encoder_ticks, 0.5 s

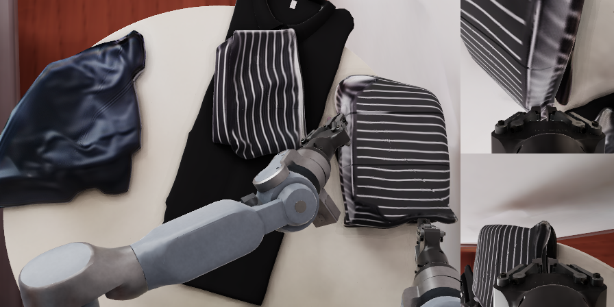R joints -84 63 37 123 107 13 54, 427 -367 42, 71 -17 -68, -70 -4 -72, 9. L joints 8 -89 51 -65 69 15 35, 637 -243 44, 73 -45 -51, -2 74 -67, 10. Camera 166 -16 1074, 36 -1 -93, -3 -100 0
1090,2766,2473,3443,3265,2194,2660,9,2135,1031,2632,1309,2832,2219,2448,10

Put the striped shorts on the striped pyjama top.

1108,2740,2508,3514,3286,2199,2761,0,2099,1053,2615,1237,2814,2209,2528,0
